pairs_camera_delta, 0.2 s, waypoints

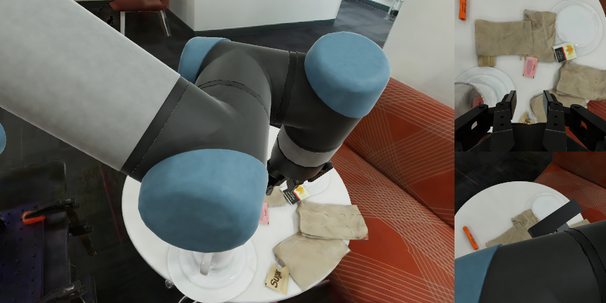R 96 62 511, -5 48 88, 98 -13 13, 36. Camera 577, 8 -74 -67

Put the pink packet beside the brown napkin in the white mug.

position x=+0 y=+2 z=+3 rotation rx=+0.1 ry=-0.1 rz=+0.2 grip=-1
